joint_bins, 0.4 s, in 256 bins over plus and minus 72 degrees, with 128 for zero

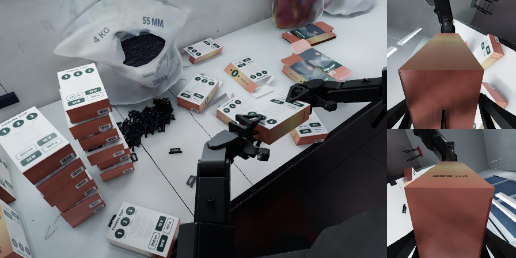R joints -42 52 74 -76 12 -13 -73, 393 -191 242, -8 99 11, 31 -8 95, 55. L joints 24 -19 -37 98 -50 -32 43, 381 -46 254, 5 -99 -10, -32 8 -95, 74. Camera 77 399 832, 54 -37 -75, -58 -82 -1

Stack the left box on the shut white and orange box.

128 128 128 128 128 128 128 128 128 128 128 128 128 128 128 161
